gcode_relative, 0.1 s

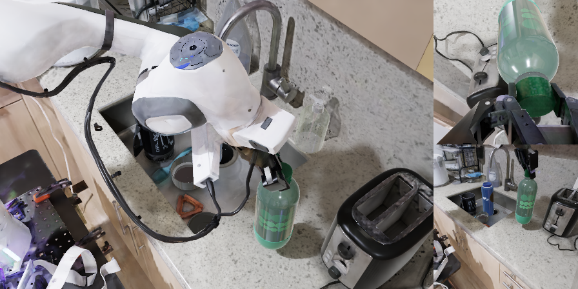R 501 -445 295, 36 -25 -90, 56 83 0, 42. Camera 112 -736 969, 39 49 -78, 78 -62 0

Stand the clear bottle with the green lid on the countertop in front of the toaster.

G91 G1 X-2.6 Y-5.7 Z-3.6 A0.0 B0.0 C0.0 S2.1
